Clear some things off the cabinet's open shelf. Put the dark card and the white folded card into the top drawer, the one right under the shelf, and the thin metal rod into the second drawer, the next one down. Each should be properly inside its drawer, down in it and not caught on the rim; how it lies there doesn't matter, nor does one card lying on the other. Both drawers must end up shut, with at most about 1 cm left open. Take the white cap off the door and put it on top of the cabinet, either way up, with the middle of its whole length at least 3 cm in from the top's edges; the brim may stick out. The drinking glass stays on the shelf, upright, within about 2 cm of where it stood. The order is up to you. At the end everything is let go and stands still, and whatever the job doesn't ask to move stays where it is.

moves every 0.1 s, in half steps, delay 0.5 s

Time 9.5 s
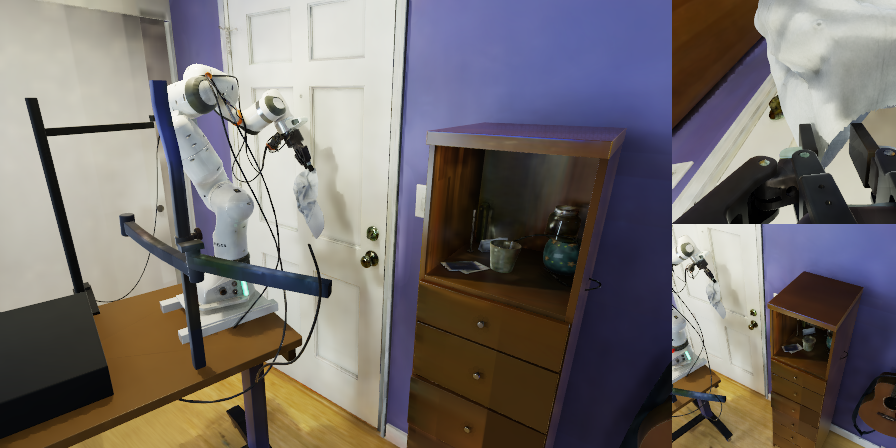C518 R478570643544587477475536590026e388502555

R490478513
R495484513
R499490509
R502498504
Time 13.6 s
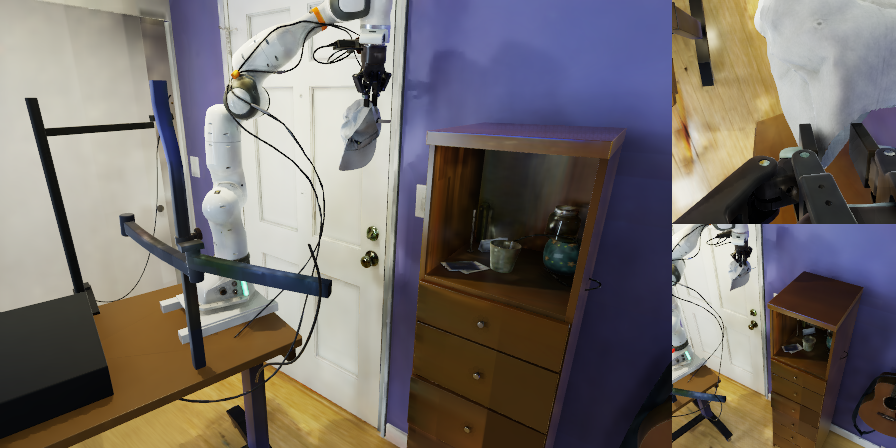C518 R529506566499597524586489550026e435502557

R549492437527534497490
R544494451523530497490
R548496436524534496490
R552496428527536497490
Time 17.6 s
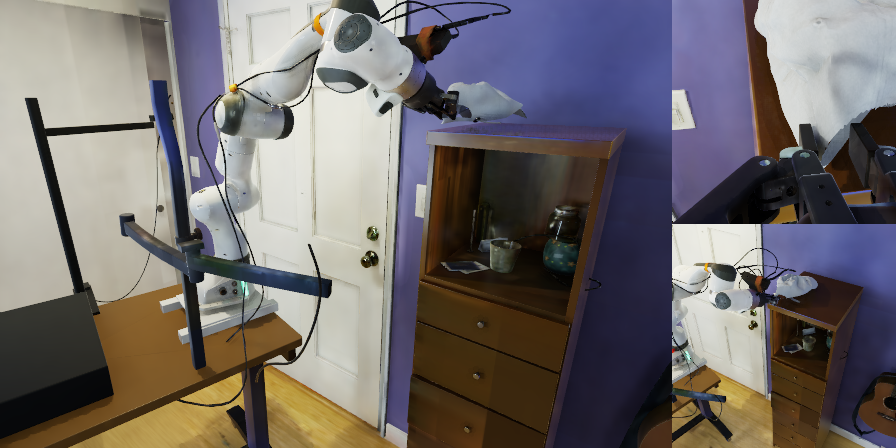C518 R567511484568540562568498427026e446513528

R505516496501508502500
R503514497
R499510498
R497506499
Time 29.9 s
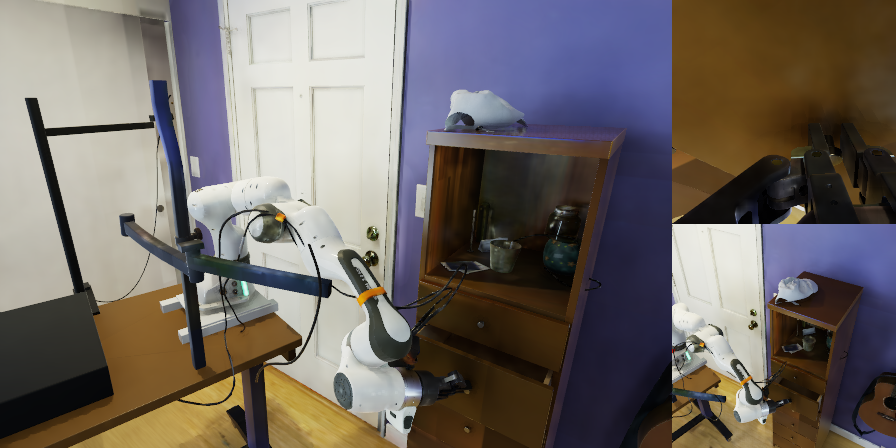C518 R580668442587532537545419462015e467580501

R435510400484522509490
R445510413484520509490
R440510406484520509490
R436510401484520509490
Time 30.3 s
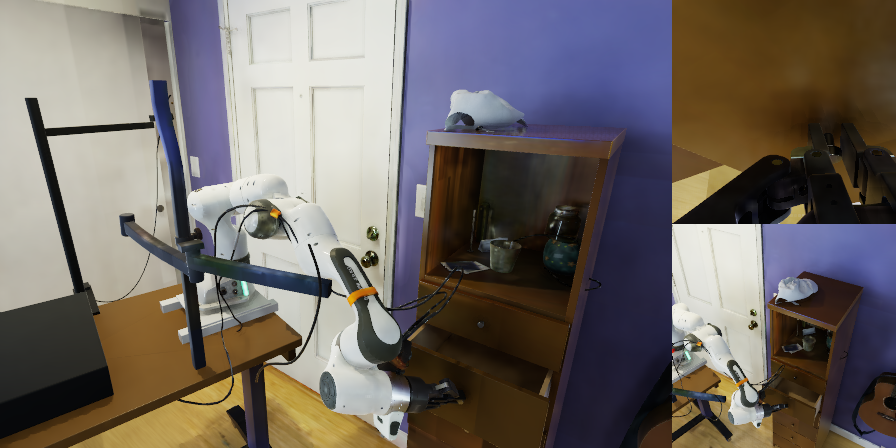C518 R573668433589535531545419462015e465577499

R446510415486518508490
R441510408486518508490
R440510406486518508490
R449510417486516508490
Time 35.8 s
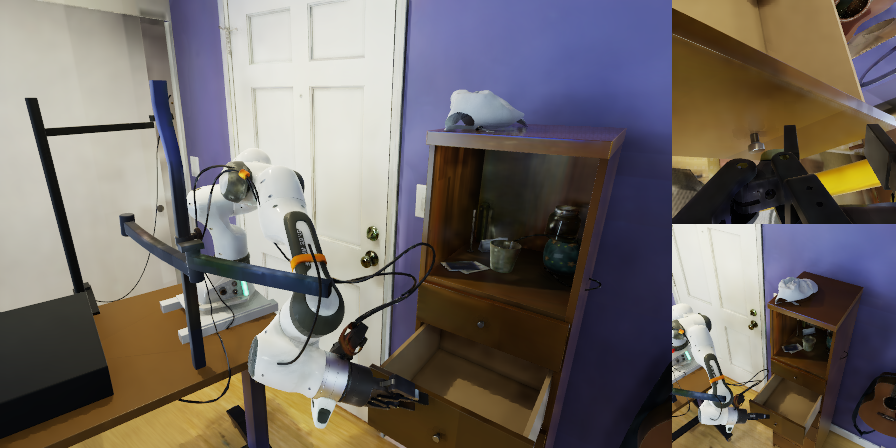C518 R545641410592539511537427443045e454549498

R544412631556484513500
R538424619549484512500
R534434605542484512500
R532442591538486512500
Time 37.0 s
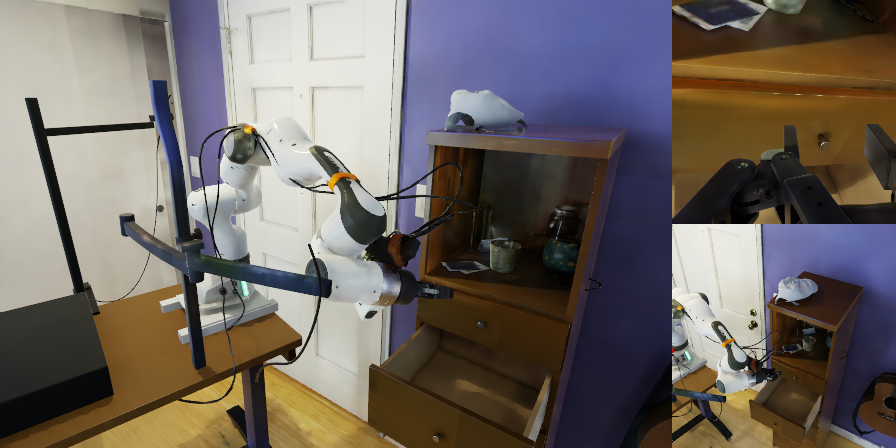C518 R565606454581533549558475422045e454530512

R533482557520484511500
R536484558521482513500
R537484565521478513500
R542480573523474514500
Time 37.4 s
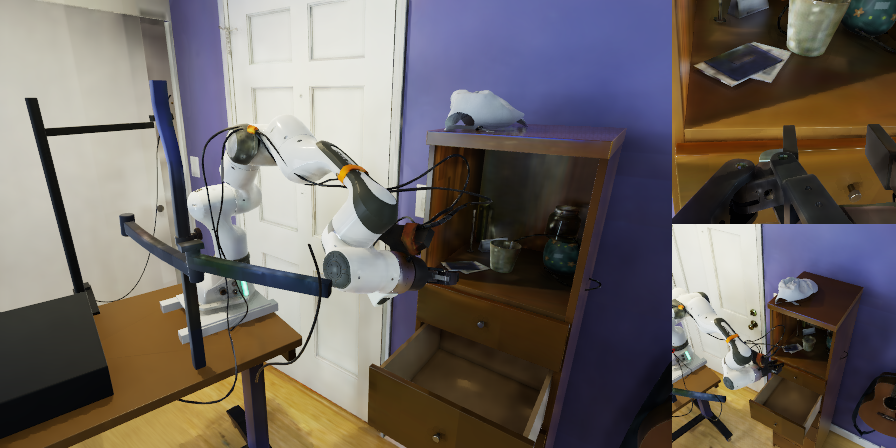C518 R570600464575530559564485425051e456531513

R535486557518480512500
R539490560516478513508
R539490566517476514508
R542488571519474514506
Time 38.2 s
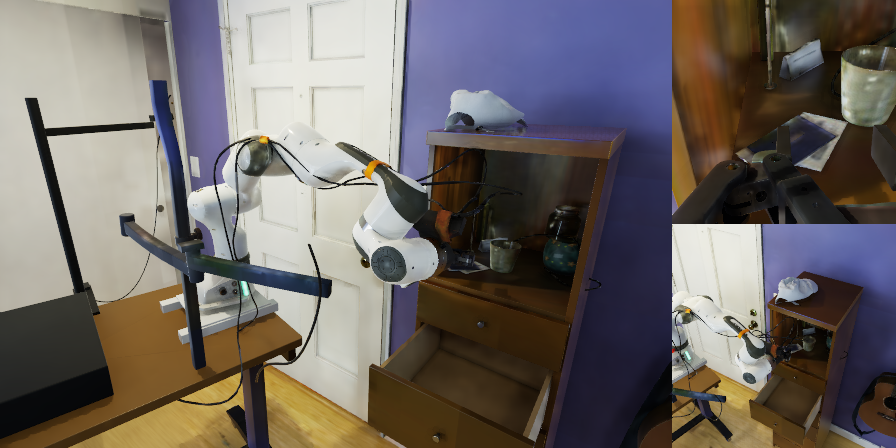C518 R581593483560522577578502438059e462539512

R522498536508484509500
R519498533507486510500
R515500529506488508500
R512500528506488508500
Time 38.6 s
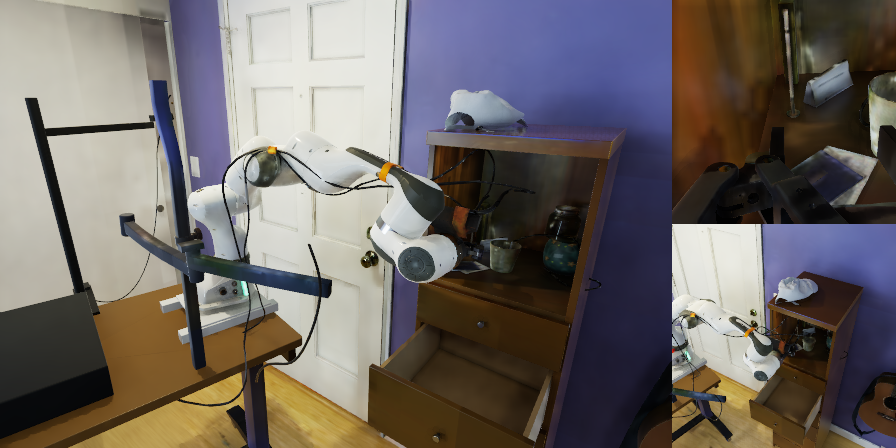C518 R587591492552518583584508446059e466545511

R511500526506490508500
R511502526506490508500
R512502528506490508500
R508502525503490507500
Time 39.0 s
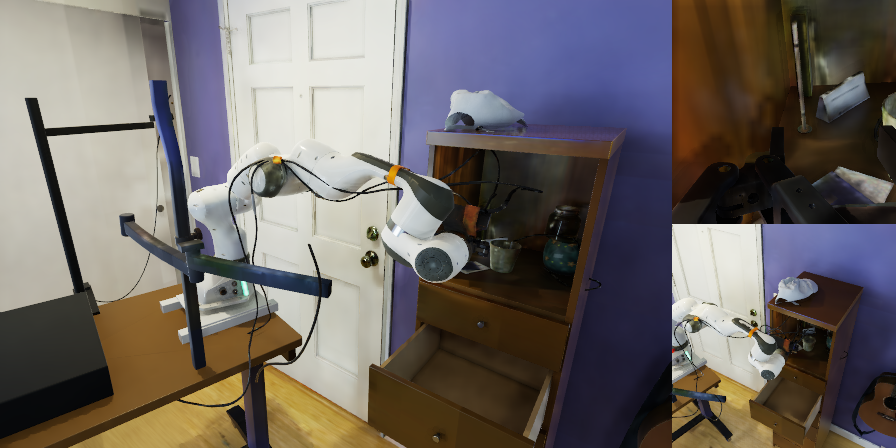C518 R590590496547516587586512451059e468551510

R506504519503492507500
R503504516501494506500
R501504513501496506500
R499504513501496506500
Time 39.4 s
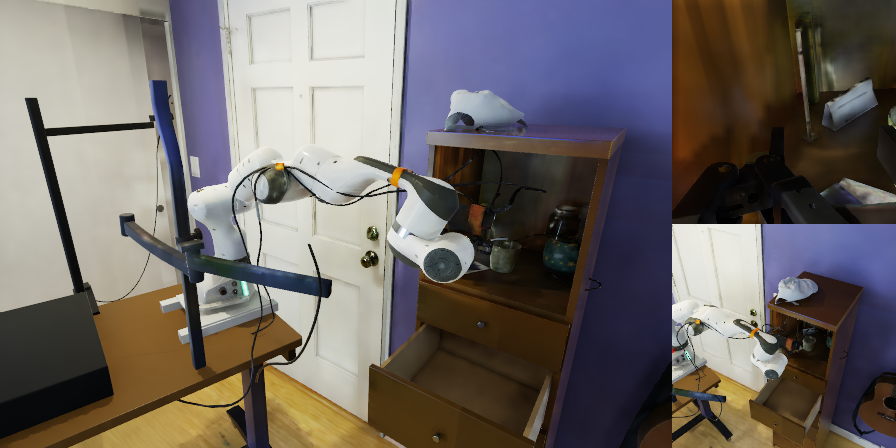C518 R591589498544515588588513454059e470555509

R499504513501496506500
R499504513501496506500
R499504509
R500504504
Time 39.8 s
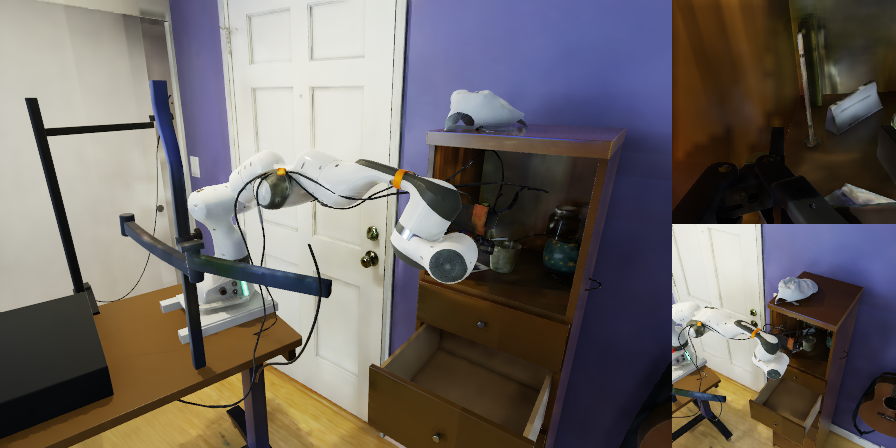C518 R592589498543514589588514455059e471557509

R497504499
R498502496
hold
hold
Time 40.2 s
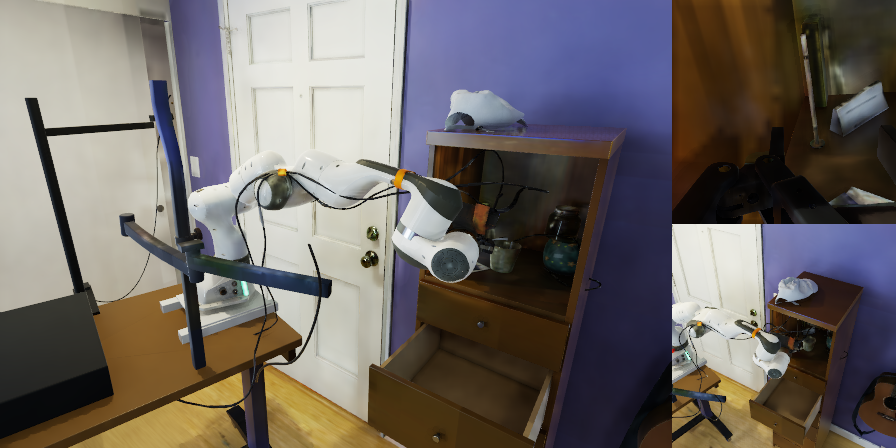C518 R592589500541514590589516457059e471558509

hold
hold
hold
R514494527505498496493
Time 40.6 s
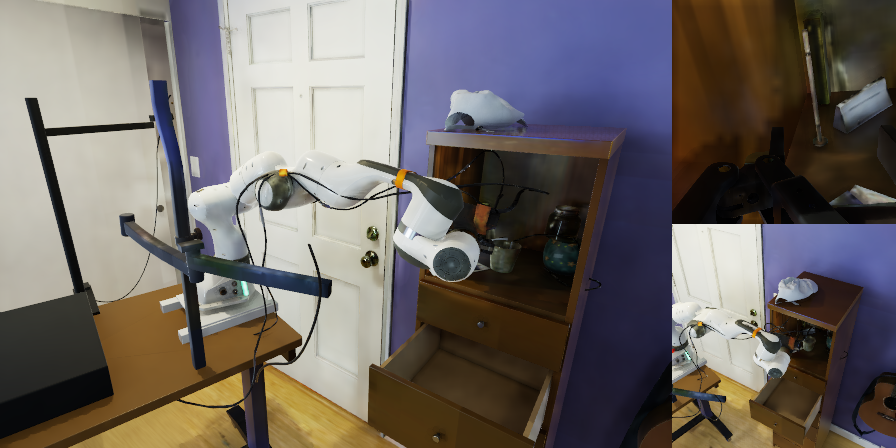C518 R592589500541516590589517457059e471558510

R529488553509494492493
R537484565512494488495
R546480576515494485490
R550480576516494482490
R547480565514496483492
R548480562513496484493
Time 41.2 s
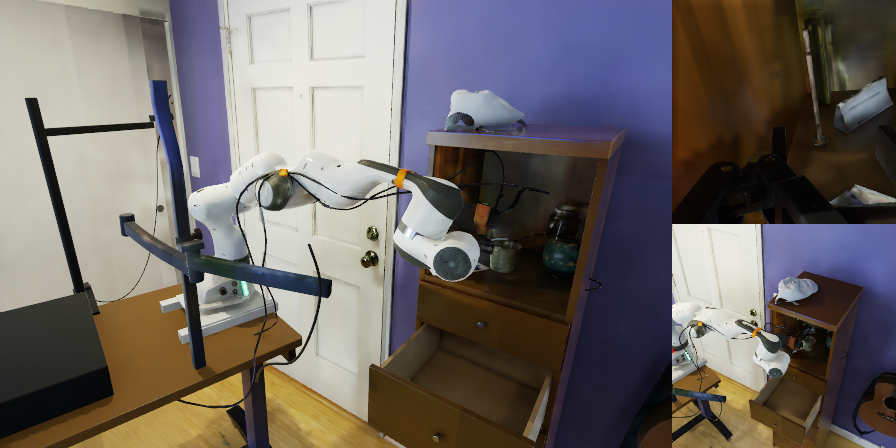C518 R592589502540515591589517458052e472559510

R549482557513498484493
R548482551511500484495
R545486544510502487500
R541488535507504491500
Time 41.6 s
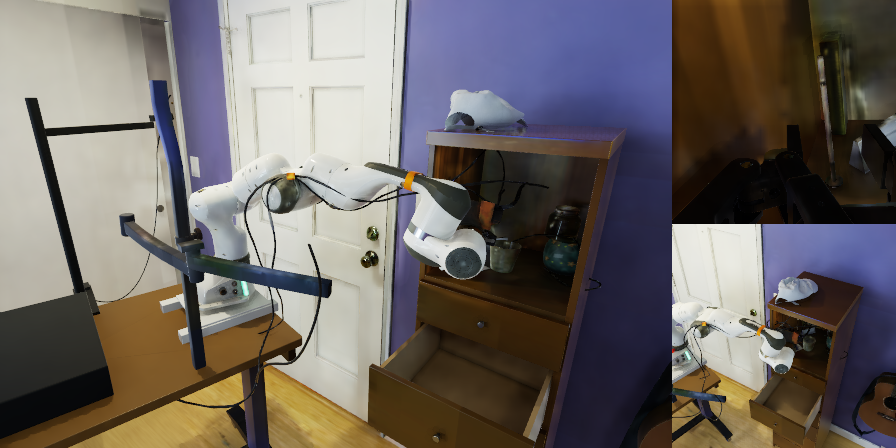C518 R598587515535507593592515465041e475562513

R537490525506506493500
R532488519506508493500
R530488515506508493500
R526488510506508493500
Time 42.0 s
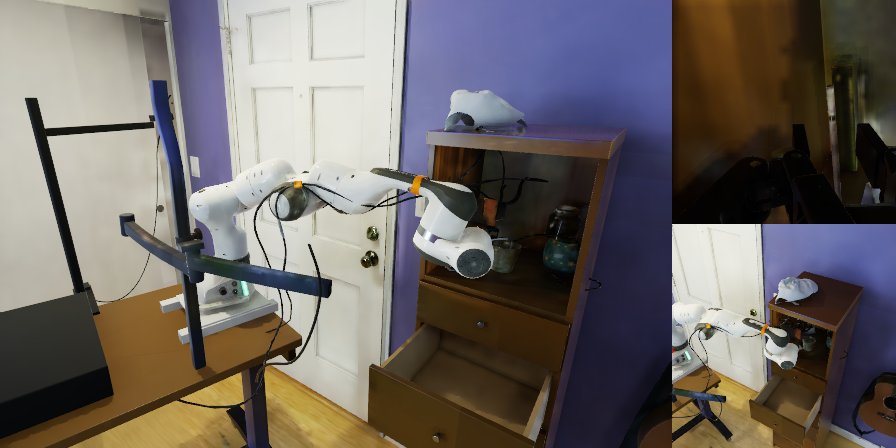C518 R602586525531502595594512469034e478566516

R526490510504508494500
R526492510505508496500
R527494512505508496500
R526492510505508496500
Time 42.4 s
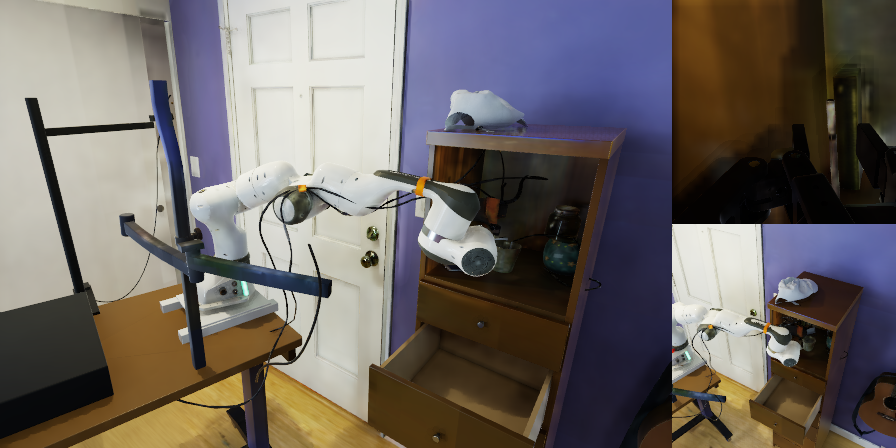C518 R605585530530500595595511470035e480568518

R523494508505508496466
R520494502505508496466
R519492498505508496469
R518492497505508496479
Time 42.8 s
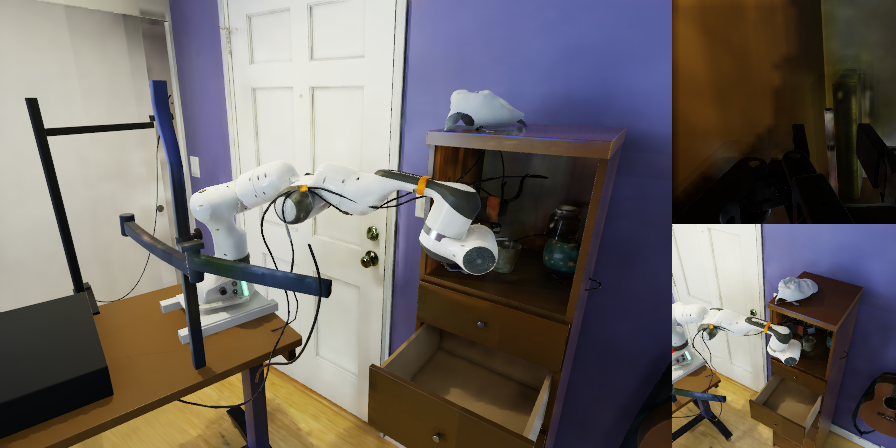C518 R606585532530500595595510470035e480568519

R518492497505508496490
R512496497503506497495
R506498498503504497495
R501498497501502497495
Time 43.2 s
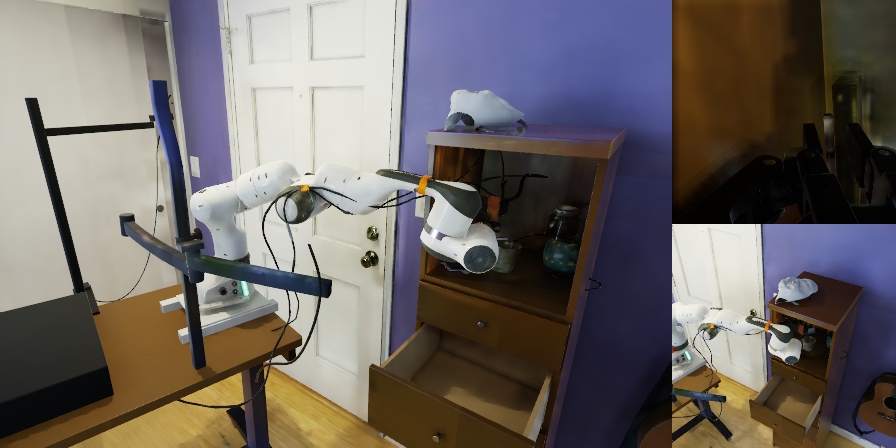C518 R607585533530500595595510470011e481568519

R498498496
R497496497
R497496499
R498496501
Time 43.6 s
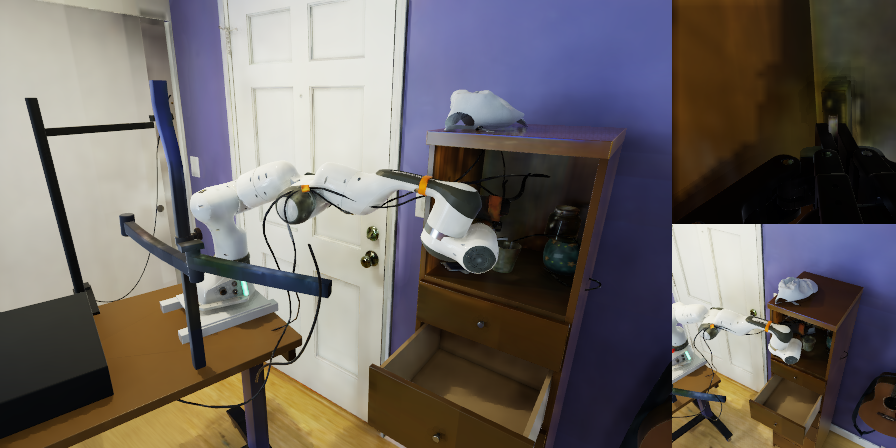C518 R609584533533498594594510467006e481568519

R499496503
R499496503
hold
hold
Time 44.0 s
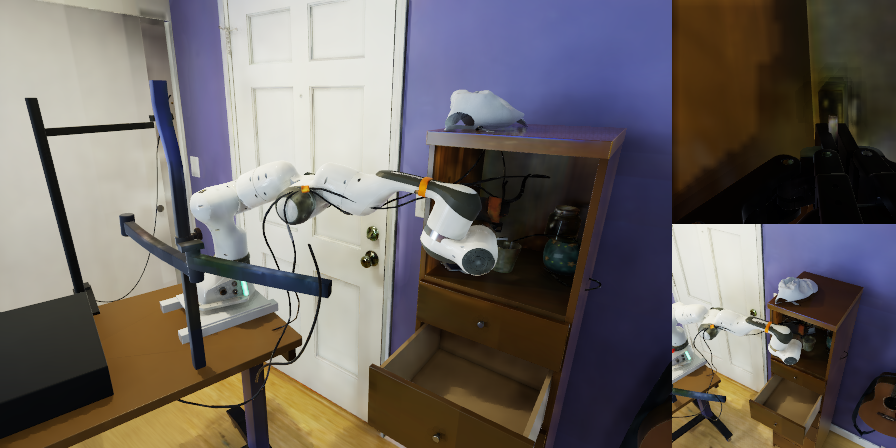C518 R609585532534497594594509467006e481568519

hold
hold
hold
hold
hold
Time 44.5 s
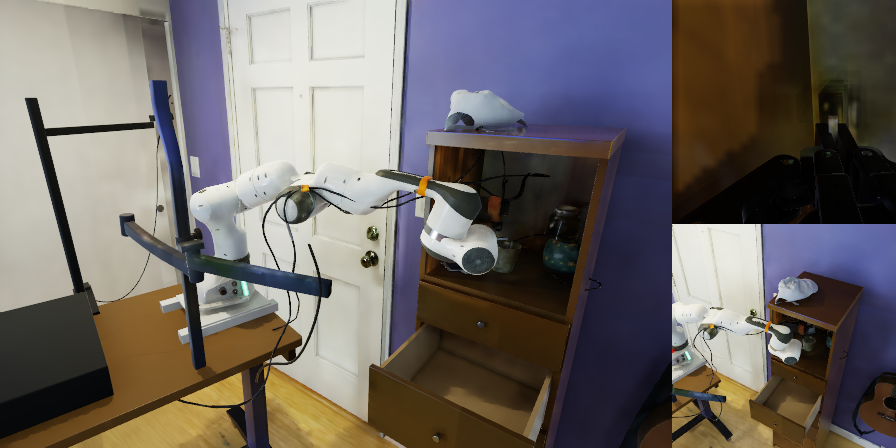C518 R609584532533497594594509467006e481568519

hold
R493504490
R487506480
R481506471499502503495
R475508463e487478484
R471506463
R467506464
R466506467498500501495
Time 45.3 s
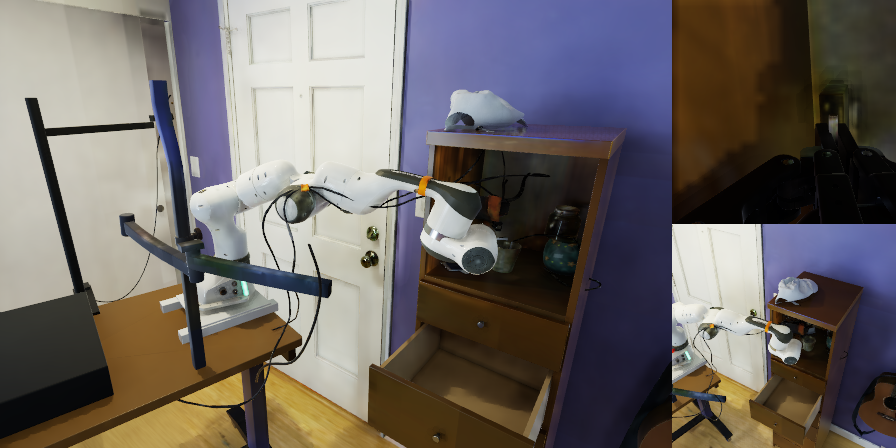C518 R609584532534497594594509467006e480567519

R463506470e484472487
R461508471
R461510471496498502495
R462512468
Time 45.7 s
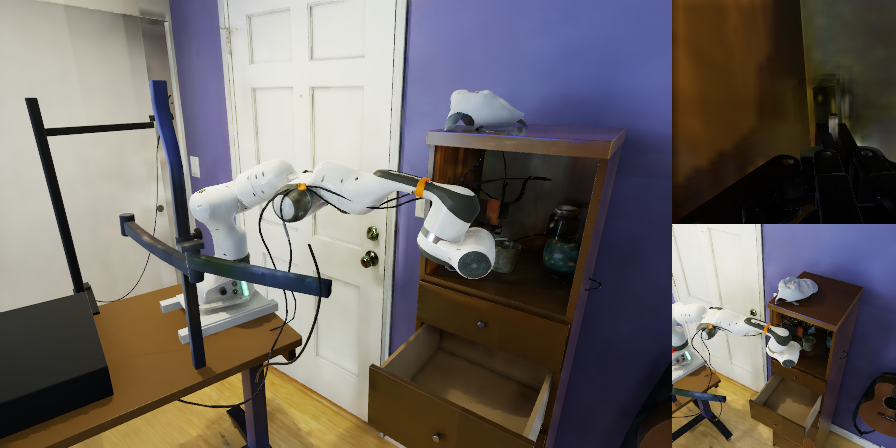C518 R607585526536497593593510464006e479566517

R462514468
R466514477
R468518481497496503495
R471518482
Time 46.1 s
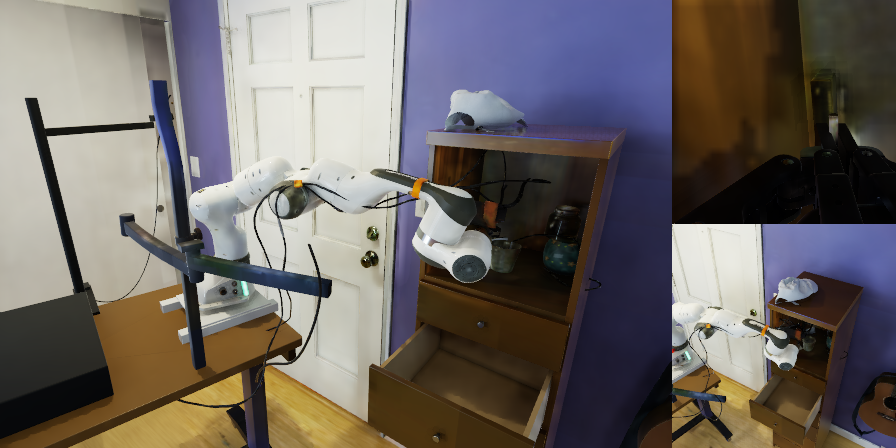C518 R604585521538497592592510463006e477563515

R471520484
R475520487
R474520485
R474522485496498502495
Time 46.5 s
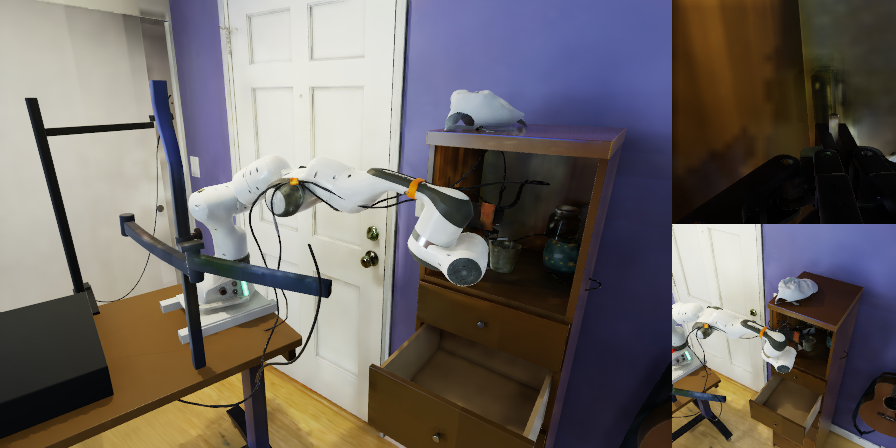C518 R602585517539497592592511462006e476561514

R473522483e492492492
R472522481
R474522485495498504495
R478522490495496504495
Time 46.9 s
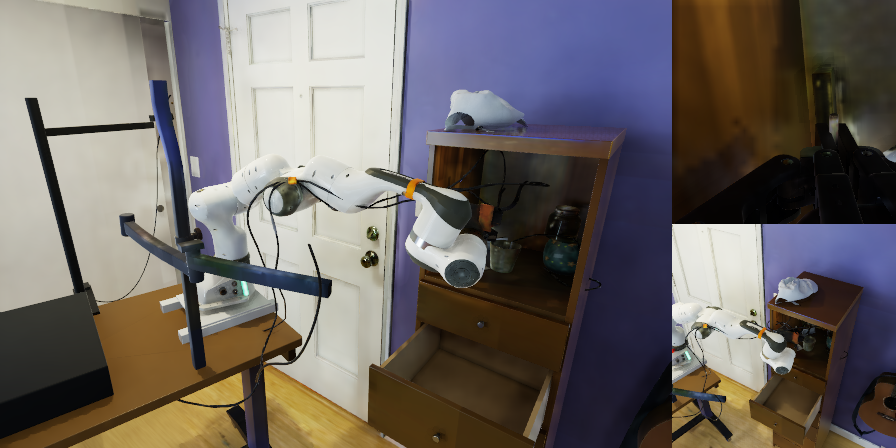C518 R600585515539497592592511462006e475561513

R480522493497496503495
R481522497496496502495
R482522499496496502495
R484522498496496502495
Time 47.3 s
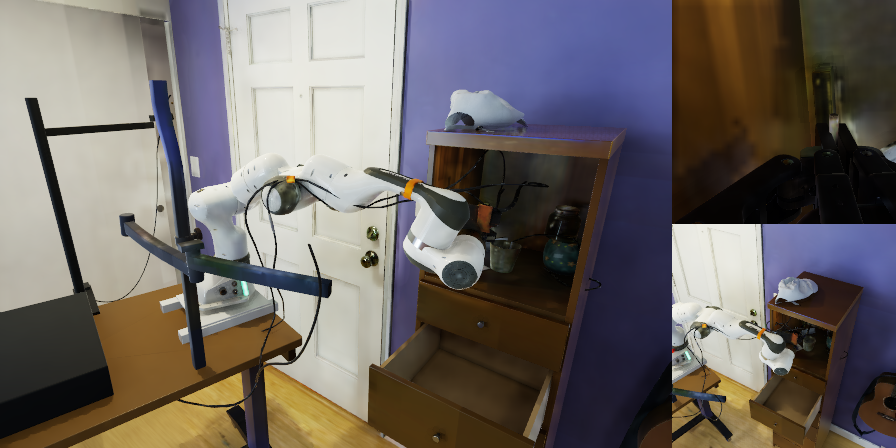C518 R599585513540497592591511461006e474560512

R484522498497496503495
R488522498
R491522499
R493522499
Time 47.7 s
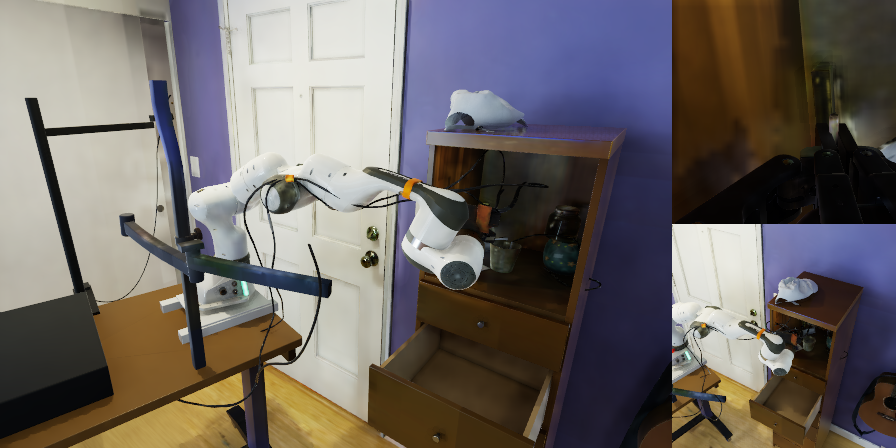C518 R598585513540498592591511460006e474559512

R493522499
R496522500
R496522500
R496522500
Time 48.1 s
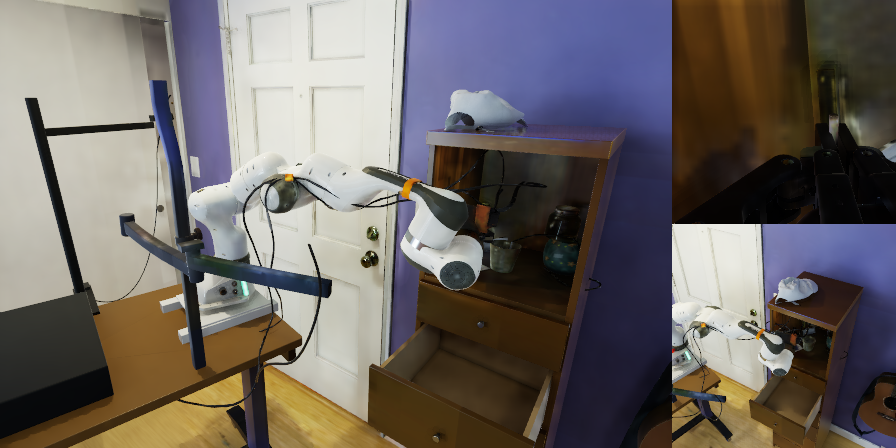C518 R597585513539498592592511461006e473559512

R496522500
R496522500
R496522500
R496522500
R483518492498494505495
R470516487499490509495
R462516477501488513495
R463514470502488519495
R468514466501490517495
R474514465502492514495
R480514465500496511495
R483514466501498506495
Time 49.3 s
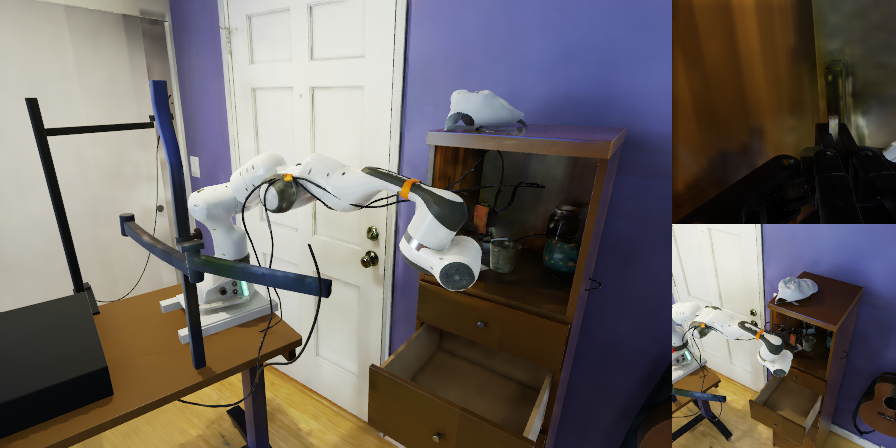C518 R594585512536498593593512464006e473559511

R487514464500504504495
R490514461499508503495
R490514461498512501495
R491512458497516499495
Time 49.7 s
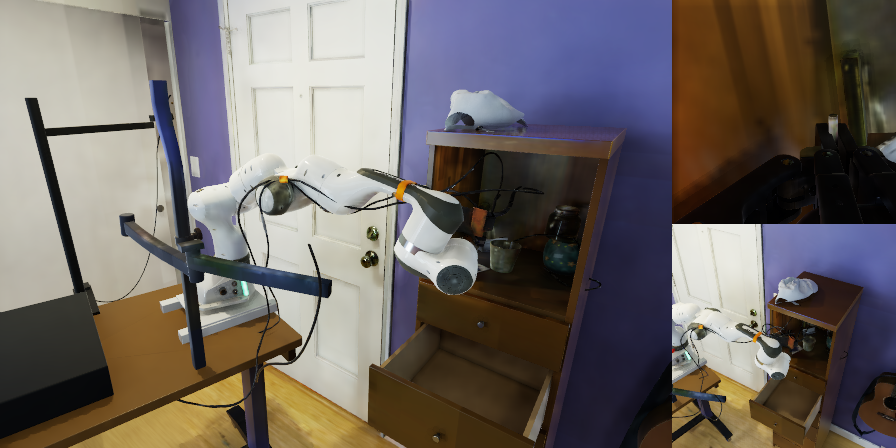C518 R588585507533498594593519467006e471560509

R495512459497518499495
R501510458496520500495
R510508463497518499495
R516504467497516497495
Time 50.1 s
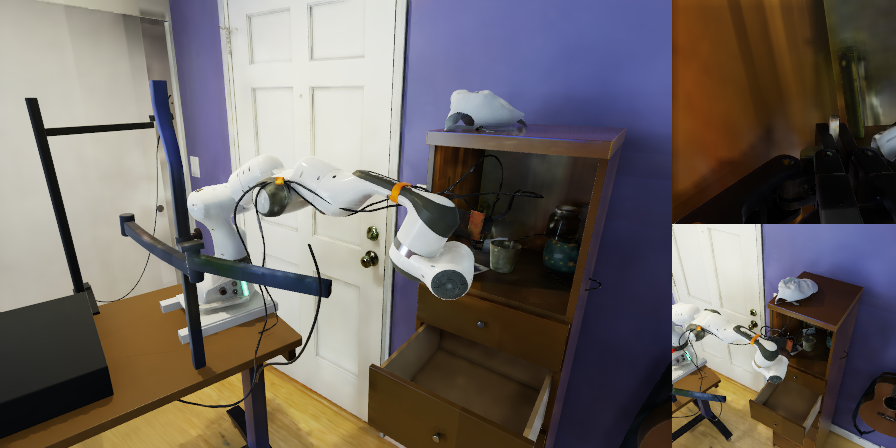C518 R586585502536498593592520465006e469560507

R521502473498514496496
R524500481498512496496
R526498480498512496496
R527496477498512496496
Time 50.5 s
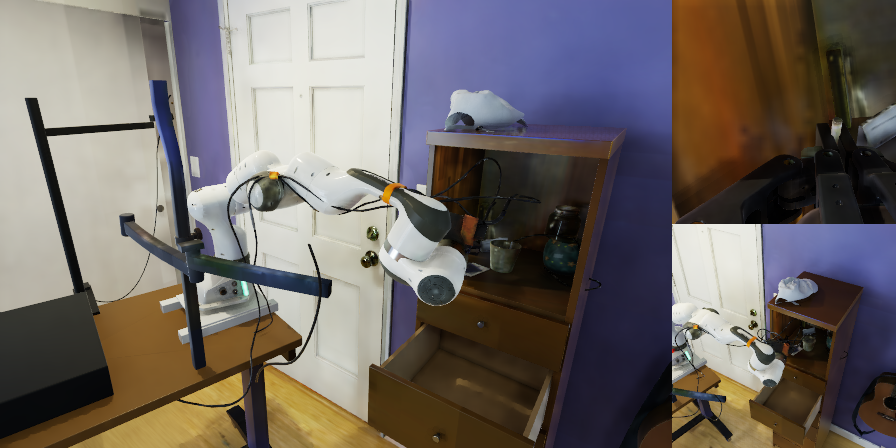C518 R583586496541499591589519460005e467556505

R528496475498512496496
R528496473498512494496
R527494477498510494496
R527494482498510496496
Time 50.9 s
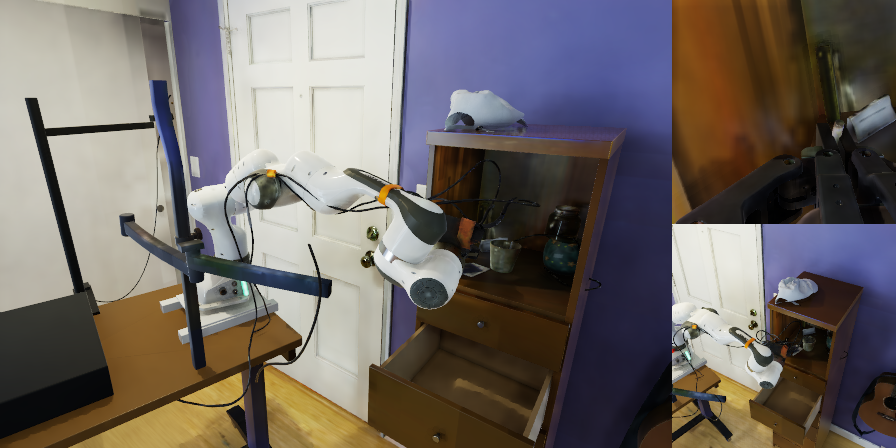C518 R583587493544500590588519457005e466555505

R527492486498508496496
R528492488500508496496
R526492489500508496496
R526492489500508496496
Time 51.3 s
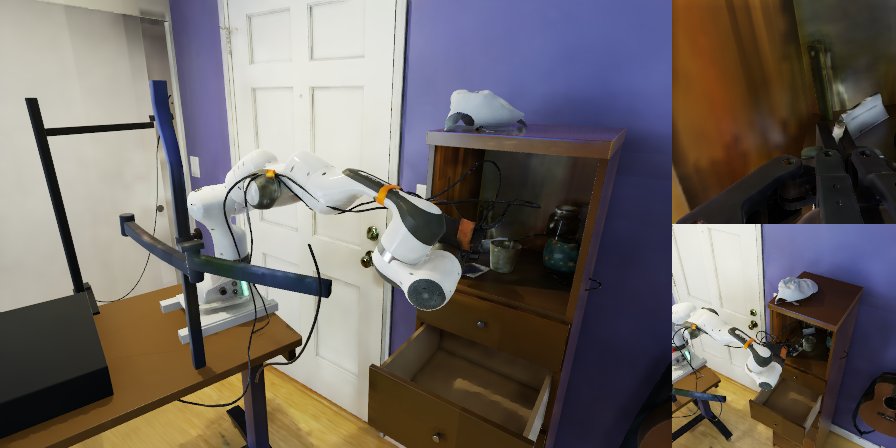C518 R583588491546500589587519455005e466555505

R523492492500506496496
R517492499
R512492503
R508494503
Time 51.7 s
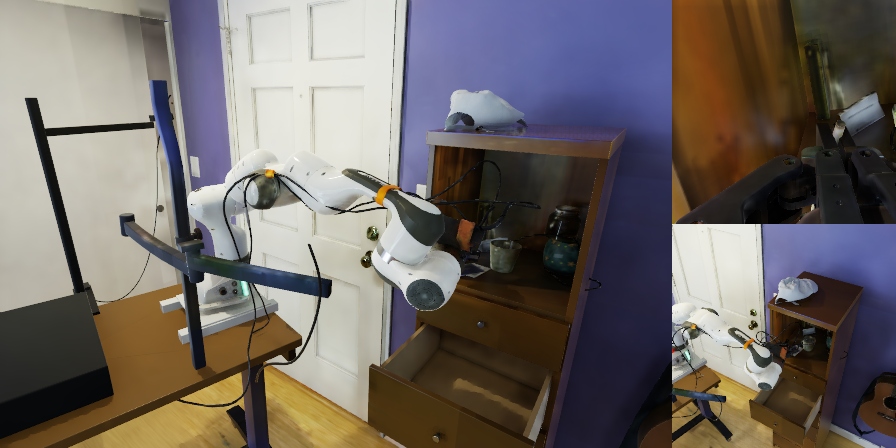C518 R583588490547500588587519454005e466555505

R503496503
hold
hold
hold
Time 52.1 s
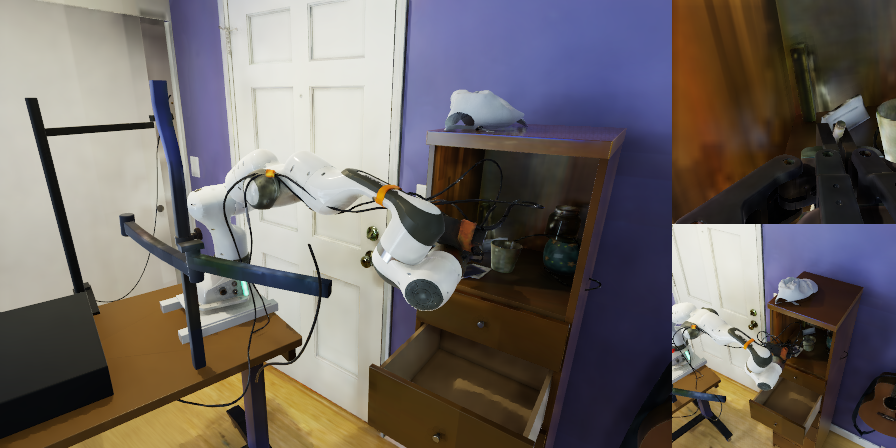C518 R586587489550500587585517451005e466556505

hold
hold
R496498502
R491476493496500502496
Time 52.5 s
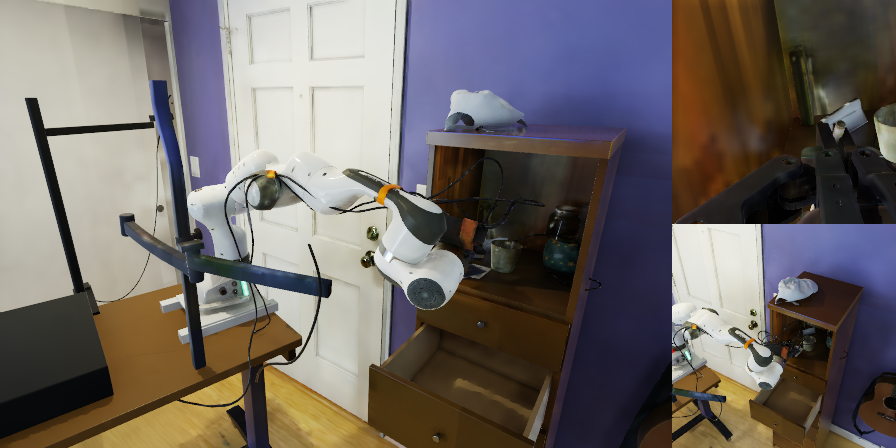C518 R587587489550500587585517451005e466556505

R483456486492504501496
R468454461484508503496
R454460439476512506496
R447476433475512508496
R442490427471514513496
R440502428470516515496
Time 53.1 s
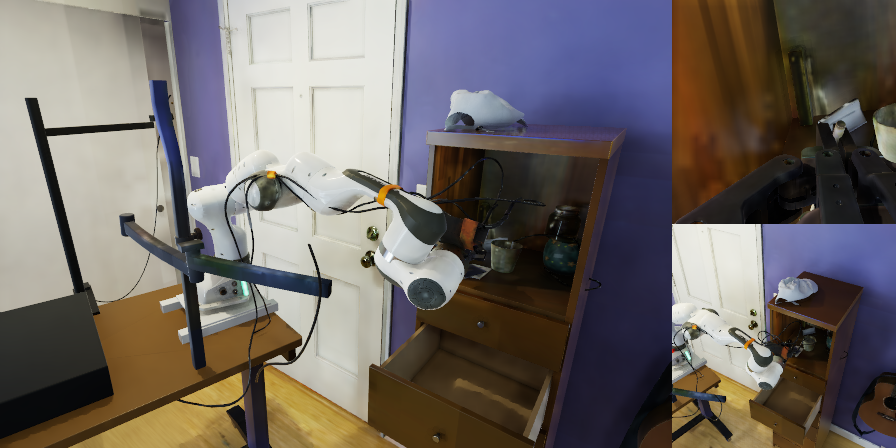C518 R587586489550500587586516451005e466555505

R449508442471514515496
R450510445470514515496
R453512451470514515496
R455514456471512515496
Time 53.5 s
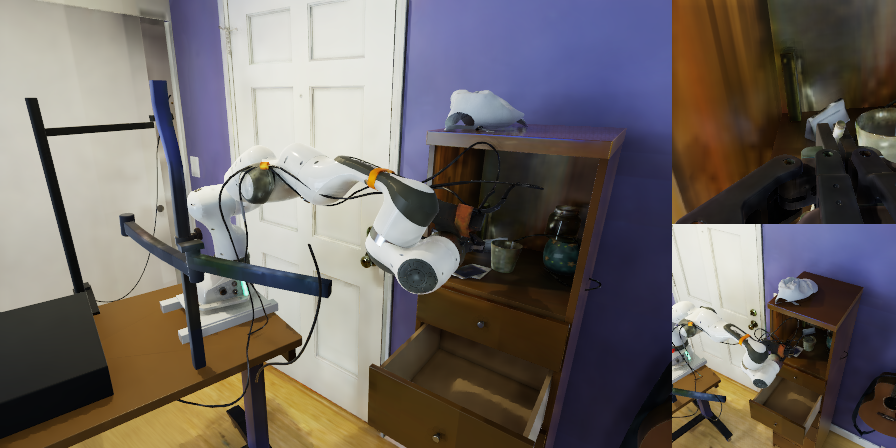C518 R581580479554509584583511445005e463551504

R462512473479510511496
R465512478482508510496
R469512483482506510496
R469514483482506510496
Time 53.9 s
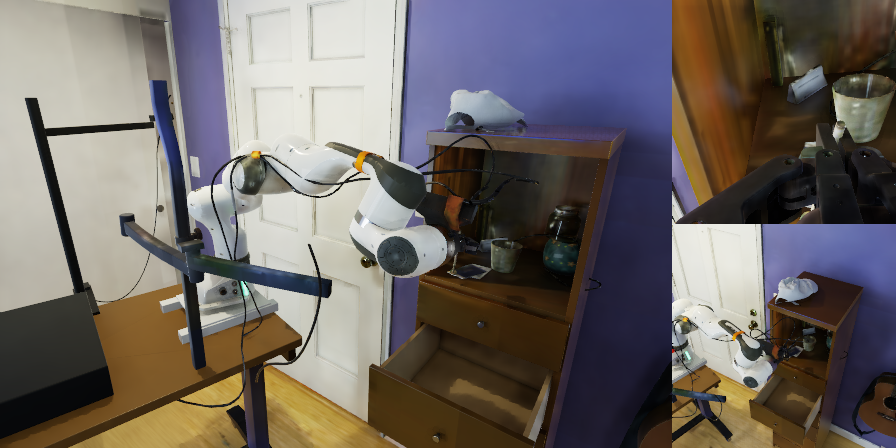C518 R576581468558523578578509439005e460546504

R471512484484506509496
R472508486486506508496
R473508488486506508496
R473508488485506506496
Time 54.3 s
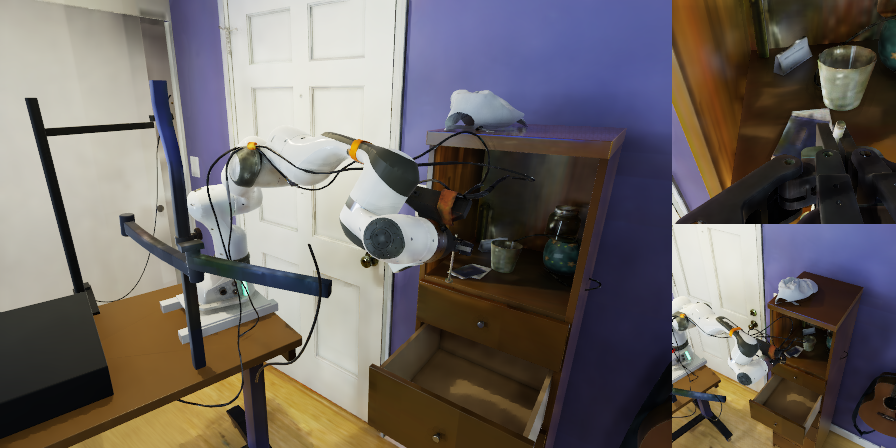C518 R572581463560532573576507435005e458543505

R474508490485504506496
R476506495487504506496
R478506499492502506496
R479506502493502505496
